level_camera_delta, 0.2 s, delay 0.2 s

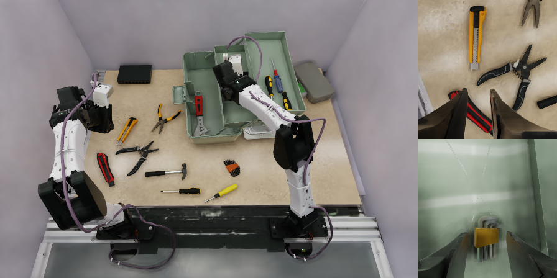R 123 802 657, 25 64 73, 96 -26 -9, 43. L -366 788 495, 16 77 61, 97 0 -26, 28. Camera 972, 0 88 48, 100 0 0

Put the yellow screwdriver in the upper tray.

R490413489502491503501 L500500500500500500501
